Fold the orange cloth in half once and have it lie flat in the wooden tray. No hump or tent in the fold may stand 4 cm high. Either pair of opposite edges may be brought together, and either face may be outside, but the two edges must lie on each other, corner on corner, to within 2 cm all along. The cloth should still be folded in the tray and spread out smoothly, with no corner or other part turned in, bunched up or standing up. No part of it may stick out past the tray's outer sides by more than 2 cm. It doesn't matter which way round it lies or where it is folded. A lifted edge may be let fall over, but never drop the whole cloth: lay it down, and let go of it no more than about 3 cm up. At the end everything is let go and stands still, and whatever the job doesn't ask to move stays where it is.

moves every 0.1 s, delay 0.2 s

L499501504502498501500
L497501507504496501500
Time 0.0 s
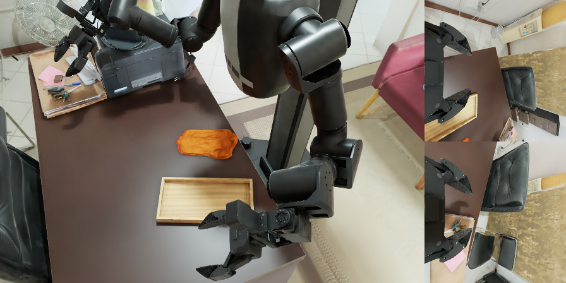C553 R360693472435557451439498579093e476682506 L482697317419558504503498600093e576685380

L495502515507492502494
L492502520509489504494
L490503529513487505489e492507529
L489504534515486504492e490506531
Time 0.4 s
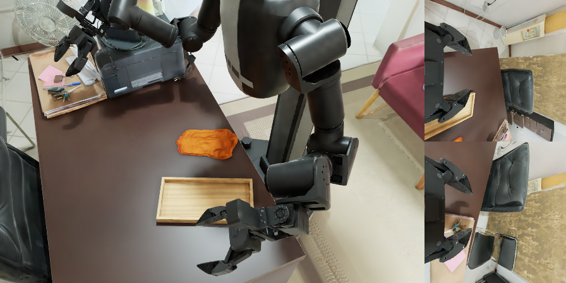C553 R360693472435557451439498579093e476682506 L482698321417556500494490599091e574687385

L490507541516486502487
L488508544516486502490
L486508550516487502484
L494514553517487498488e542488514
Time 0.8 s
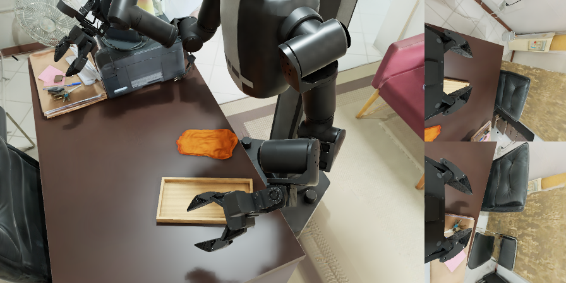C553 R360693472435557451439498579093e476682506 L477701334416553495475469592078e570689397

L497519564519488495483e550483511
L499522577521490493487e548482515
L503526587521493489482e540484516
L506529592520497486487e530487515
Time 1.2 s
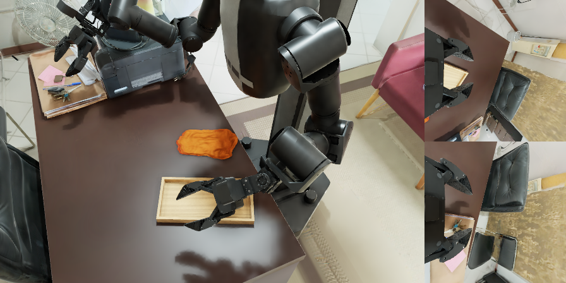C553 R360693472435557451439498579093e476682506 L472704346415553493467458585061e577687401

L508531591515505483482e517492506
L508530584509511483487e504498498
L506526566502516484488
L505522552498517485493
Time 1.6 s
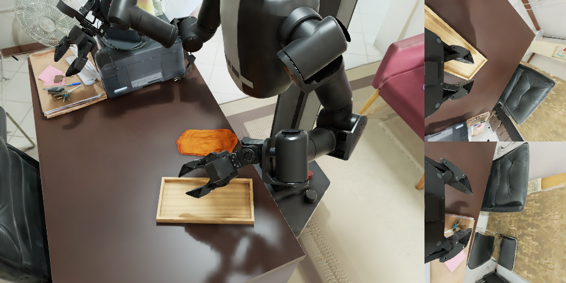C553 R360693472435557451439498579093e476682506 L473713374425566504459450576042e584684403

L502518541495517487500e489504460
L503518539494518487500e493499446
L508519536492518485500
L507517534492518486500
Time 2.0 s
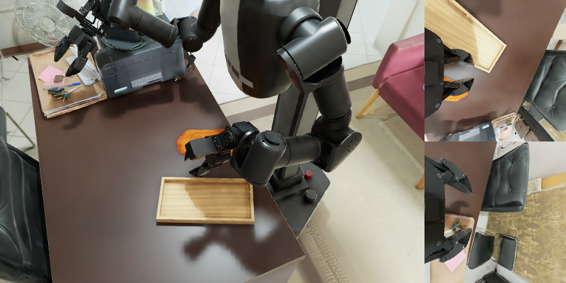C553 R360693472435557451439498579093e476682506 L475722394443581515467461586033e579686394

L506516531491518486500e468495448
L507516528490517486500e461489441
L509515524489516487500
L509515522490516487500
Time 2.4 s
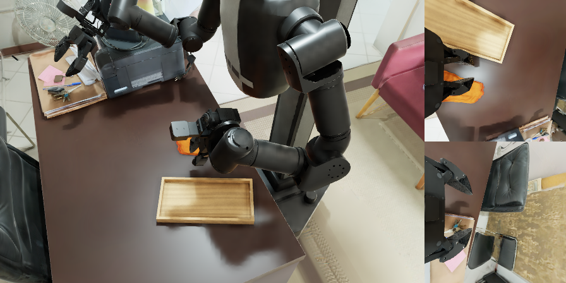C553 R360693472435557451439498579093e476682506 L478729407465592516482477596033e568684374

L508513516490514489500e436465446
L507512511489512490500e436465461
L507509508491510492500
L504507505493508494500
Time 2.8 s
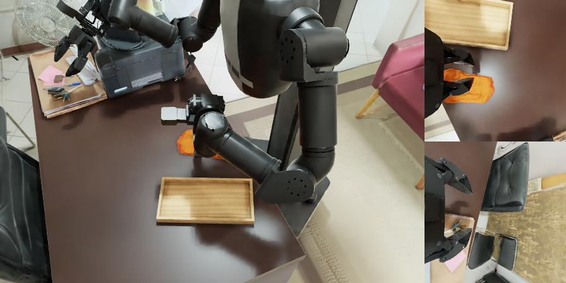C553 R360693472435557451439498579093e476682506 L481734416484598509497490599033e548675353

L502505505495505496500
L501504504495504497500e472485496
L501502502497503498500e483490497
hold
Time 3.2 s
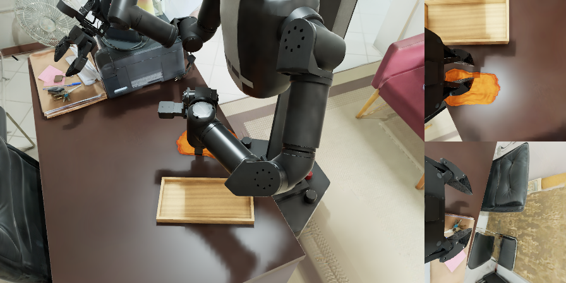C553 R360693472435557451439498579093e476682506 L483736418492600502506499600033e532668349

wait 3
L500502500
L500504500
L500506500
L501504500e491487493
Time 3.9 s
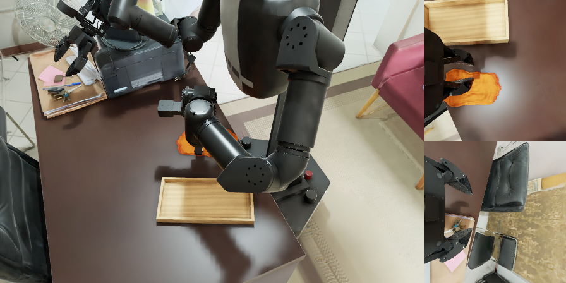C553 R360693472435557451439498579093e476682506 L483737419493600500508501600033e528665348

L502504500e488484491
L499504496
L501506498
L500504498
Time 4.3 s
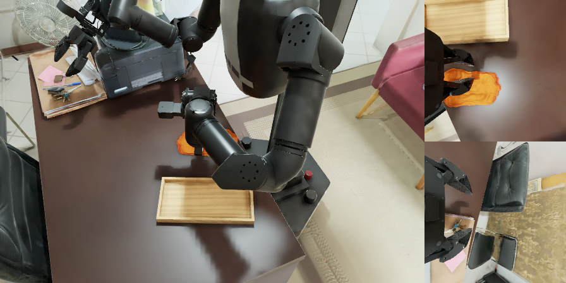C553 R360693472435557451439498579093e476682506 L483739419493600500508500600033e526662347

L500504499e492489495
L501505499500499500500e491487494
L500505496
L501504498
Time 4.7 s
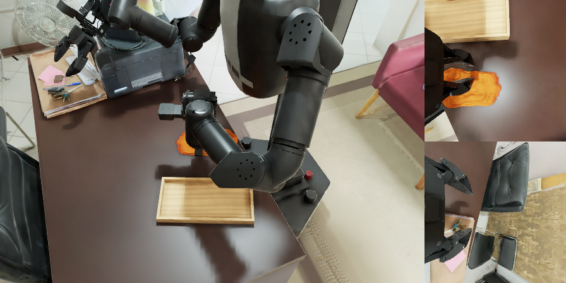C553 R360693472435557451439498579093e476682506 L483740419494600501507500600033e524660346

L500504499
L500505499e494492497
L500504500e492490497
L499503498
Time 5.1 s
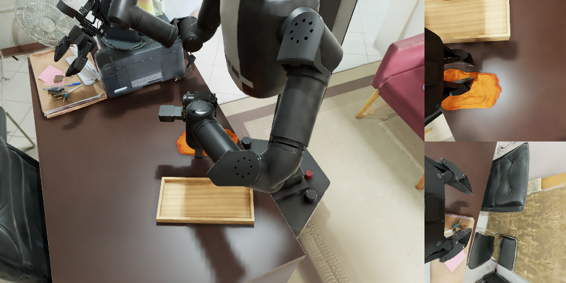C553 R360693472435557451439498579093e476682506 L483743419494600500507500600033e523658345

L500504500
L500504500
L500504500
L501505500e494494499
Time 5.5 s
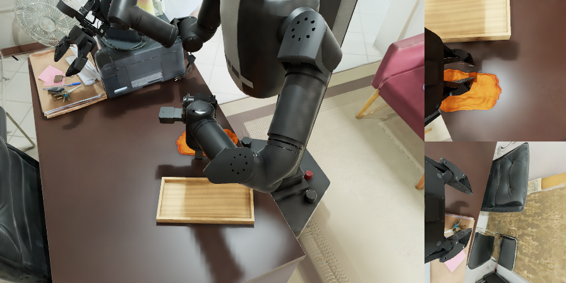C553 R360693472435557451439498579093e476682506 L483744418493600500507501600033e521656345

L501505500e493492498
L500500500
hold
hold
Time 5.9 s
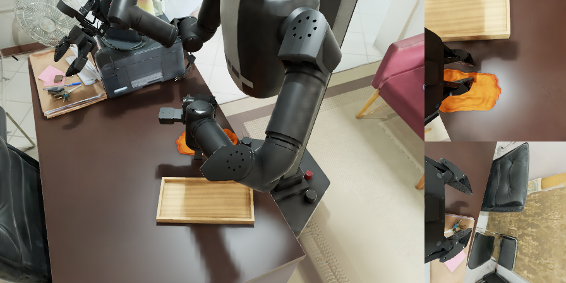C553 R360693472435557451439498579093e476682506 L483744419493600500507500600033e519655345

hold
L500501500500500500467
L500501500500500500467
L500501498500500500476
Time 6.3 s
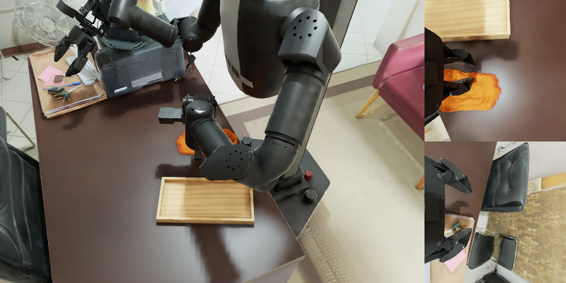C553 R360693472435557451439498579092e476682506 L483744419493600500507500600028e519654345

L501502498500500500491
L501502498500500500491
L501501498500500500491
L501501498
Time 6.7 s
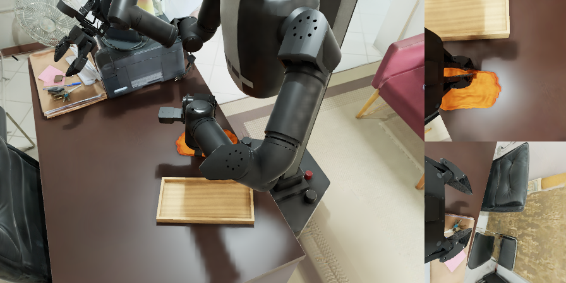C553 R360693472435557451439498579092e476682506 L482744419493600501508500600009e519654345

hold
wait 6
L501495495
L501489490
L500479482499501500491
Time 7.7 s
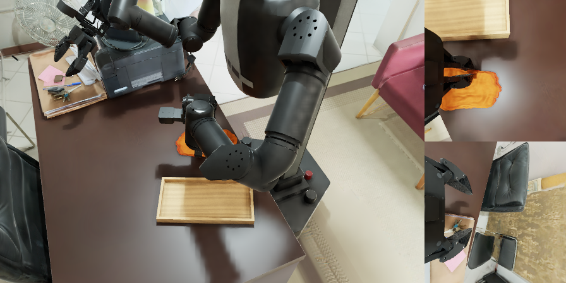C553 R360693472435557451439498579092e476682506 L483744419493600501508500600009e519654344

L499471477500503501491
L499476469500503501491
L499483463500503501491e515472479
L500491460499503501491e517474481
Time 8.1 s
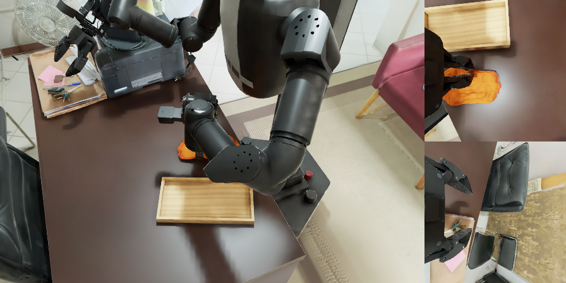C553 R360693472435557451439498579092e476682506 L484736411494600500510500599009e522648339

L500496458499503501491
L500499458
L498499456
L496498456
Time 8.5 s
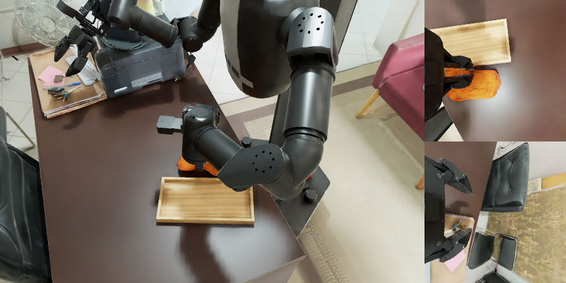C553 R360693472435557451439498579092e476682506 L485734396494600501515500599009e530639332

L496498456
L496498456
L496498457
L496497458
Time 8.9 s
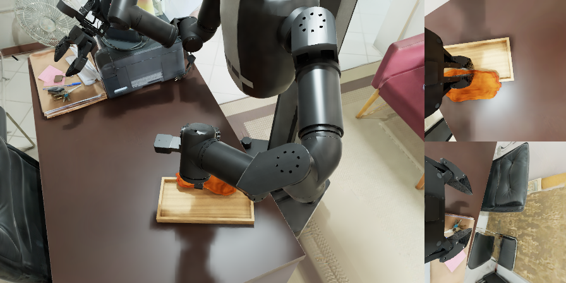C553 R360693472435557451439498579092e476682506 L485734380494600501516500599009e537634328

L496497459
L496498464e511499498
L497498470e509500499
L498499480
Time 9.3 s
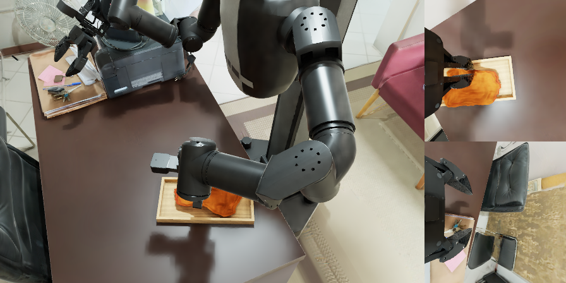C553 R360693472435557451439498579092e476682506 L484733364494600500516501599009e543630326

L499499485
L499498492
L498498496
L498498499
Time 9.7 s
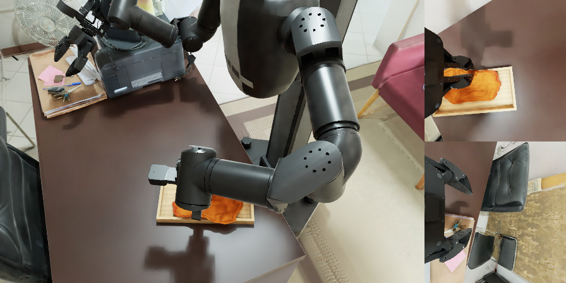C553 R360693472435557451439498579092e476682506 L484734356494600500515501599009e546630326

L498499500
L499499500
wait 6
L500494504500499500492
L500489508500498500492
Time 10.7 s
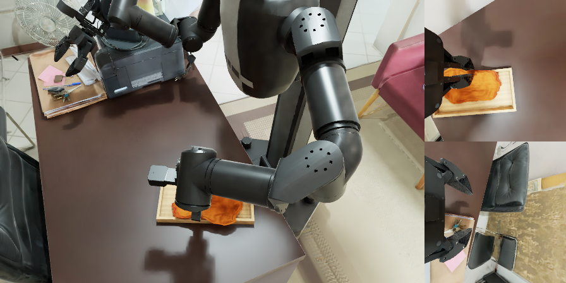C553 R360693472435557451439498579092e476682506 L483733356493600500515501599009e546630326

L499485516500497500492
L499482520500496500492
L500486526500497500492
L501491529500497500492
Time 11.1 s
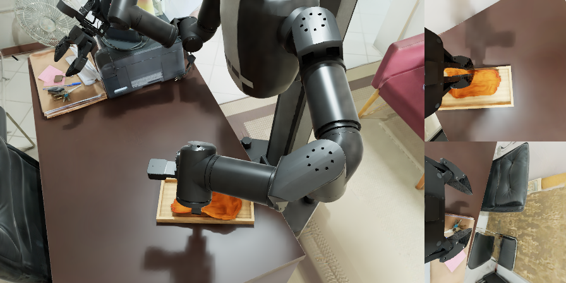C553 R360693472435557451439498579092e476682506 L484727361494600500510501600009e546629326

L502500531501497500492
L502506531501497500492
L505513530500498499492
L505518529500498499492
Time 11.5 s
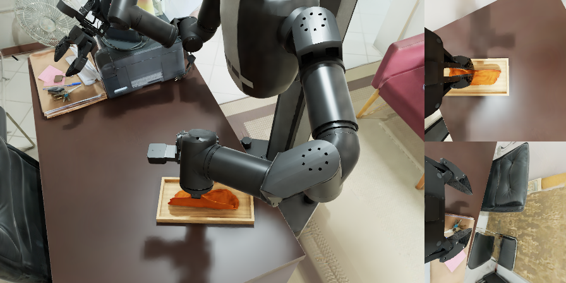C553 R360693472435557451439498579092e476682506 L483725370492600499505501600009e544630326

L505521523501498499492
L504522518501498499492
L503517512500497499492
L503512508500497498492
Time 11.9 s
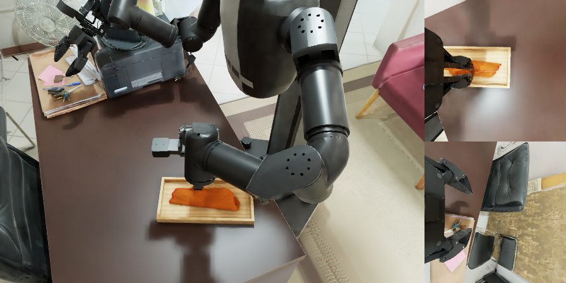C553 R360693472435557451439498579092e476682506 L483732380492600499501501600009e540635328

L503507504
L502503502e502507502
L502502501e503505501
L501501501
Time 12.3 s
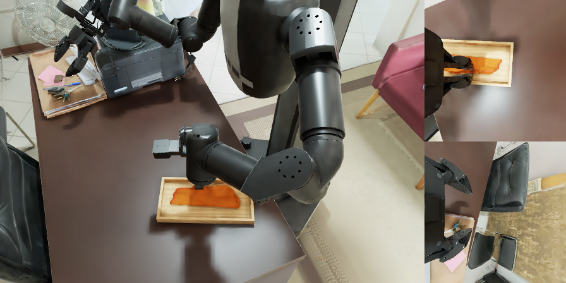C553 R360693472435557451439498579092e476682506 L484736382494600499498501600009e539637329

hold
L501501501500500500529
L500500501500500500529
L500498501500500500528
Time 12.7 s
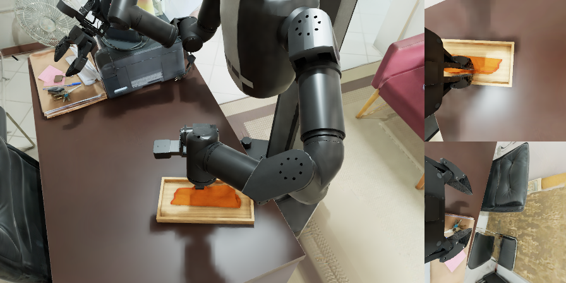C553 R360693472435557451439498579092e476682506 L484736382494600499498501600010e539638329

L501497501500500500514
L500490500500500500517
L500483499500500500513
L502472498500500501519
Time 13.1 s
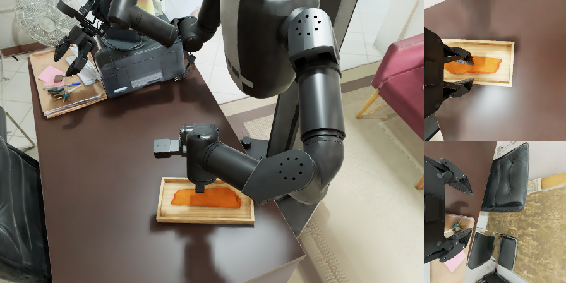C553 R360693472435557451439498579092e476682506 L485734383495600499498501600042e540637328

L508465498500500501514
L517468497500500501517
L524474496500500501512
L522483497500500500515
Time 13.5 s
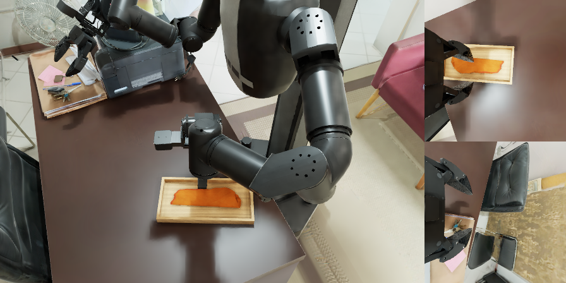C553 R360693472435557451439498579092e476682506 L487724382494600499498500600060e543634327

L515488498499500501511
L507494498499500501507
L502498499
hold
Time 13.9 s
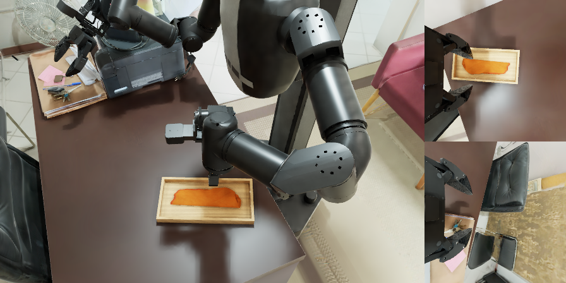C553 R360693472435557451439498579092e476682506 L495718382494600499498501600076e551630325

hold
hold
hold
hold
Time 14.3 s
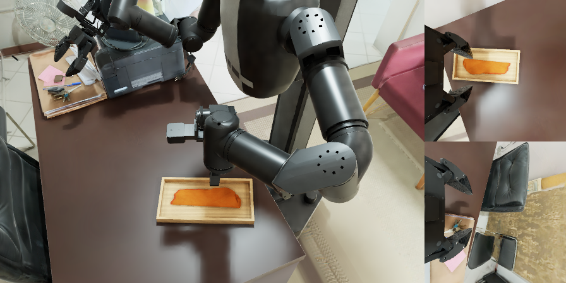C553 R360693472435557451439498579092e476682506 L495718382494600499498501600077e552630325

hold
hold
hold
hold
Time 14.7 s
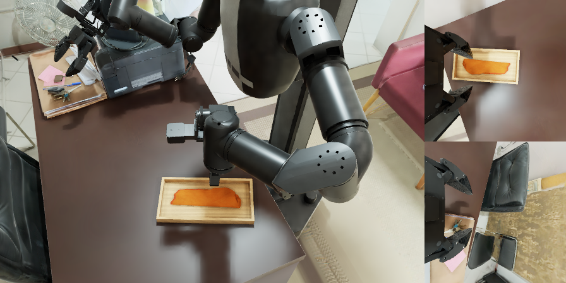C553 R360693472435557451439498579092e476682506 L495718382493600499498501600077e552630325

hold
hold
hold
hold
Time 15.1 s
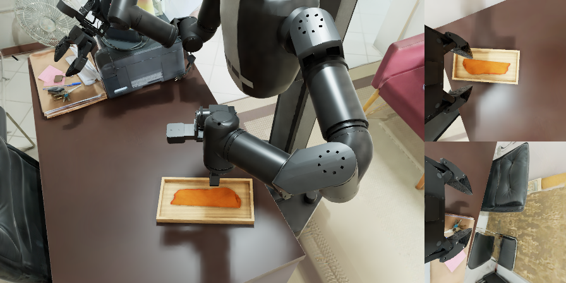C553 R360693472435557451439498579092e476682506 L495718382493600499498501600077e552630325

done
